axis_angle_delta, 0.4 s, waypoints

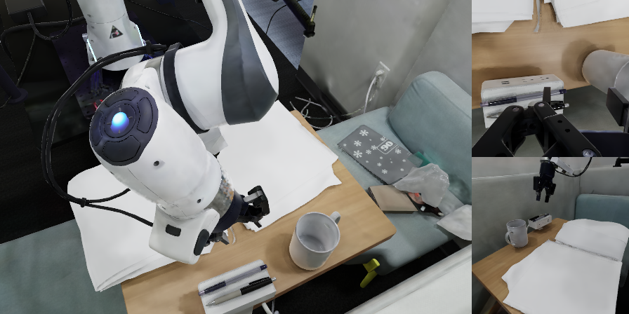R 684 5 202, 4 33 -94, 17 93 34, 61. Camera 882 -125 717, -52 32 -79, 52 85 0

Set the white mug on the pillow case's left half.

position: 5.8 15.6 -2.5; rotation: -0.86 -0.14 -0.48 20.4; gripper: 5.5
